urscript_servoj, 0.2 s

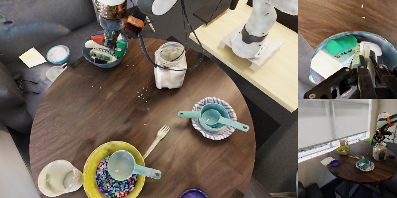R joints -5 23 -17 -88 -1 117 39, 659 -258 92, 9 -15 -98, 85 53 0, 10. Camera 886 207 626, -30 -35 -89, -74 67 -1
servoj([-0.0941, 0.3965, -0.2907, -1.5374, -0.0147, 2.0457, 0.6770])
rq_move(225)

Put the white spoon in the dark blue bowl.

servoj([-0.1023, 0.3935, -0.2814, -1.5542, 0.0031, 2.0749, 0.6461])
rq_move(254)
